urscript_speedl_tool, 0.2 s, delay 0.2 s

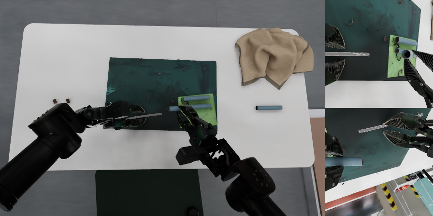R 106 765 131, -45 52 73, 23 -72 65, 17. L -33 832 115, 69 71 11, 16 1 -99, 21. Camera 850, 5 98 17, 100 -5 0

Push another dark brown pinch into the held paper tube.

speedl(in_tool([0.000, 0.000, 0.000, 0.00, 0.00, 0.00]), a=5) # right
rq_move(226) # right
speedl(in_tool([-0.038, -0.036, -0.129, 0.62, 0.06, -0.53]), a=5) # left
rq_move(195) # left
